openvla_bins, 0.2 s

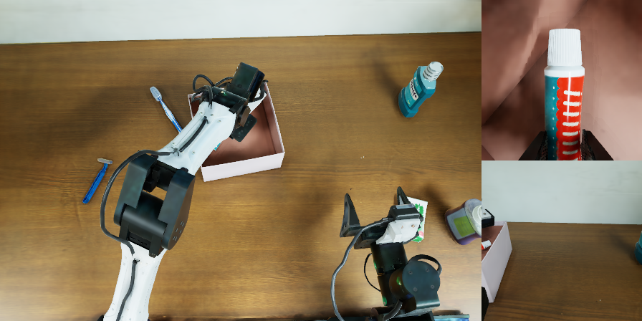R 253 69 762, -10 -89 44, 99 -9 5, 98. L -25 -98 975, -6 -3 100, 78 62 7, 20. Camera 907, 1 -37 -93

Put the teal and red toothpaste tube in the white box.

128 128 128 128 128 128 255 128 128 129 128 128 128 22
